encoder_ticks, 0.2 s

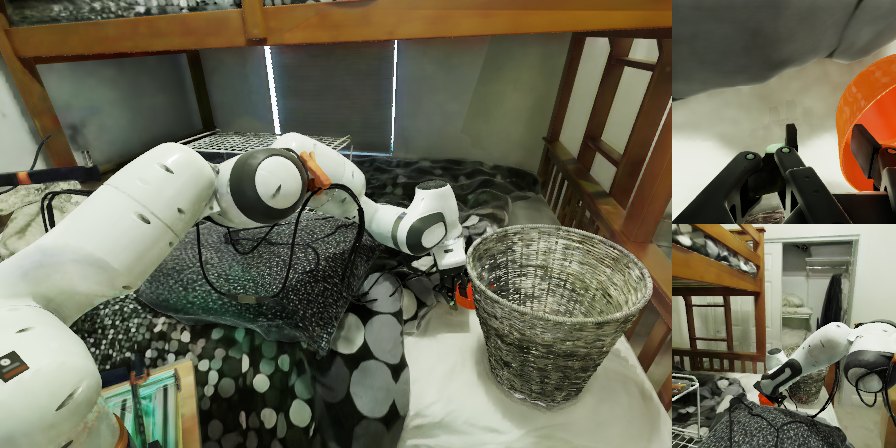R joints 33 64 -26 -71 15 142 86, 776 164 -2, 23 -15 -96, 94 28 19, 44. Camera 233 -357 629, 32 81 -48, 92 -39 -5
2422,2773,1748,1239,2222,3663,3022,44

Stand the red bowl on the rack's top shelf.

2401,2797,1764,1280,2227,3664,3015,45
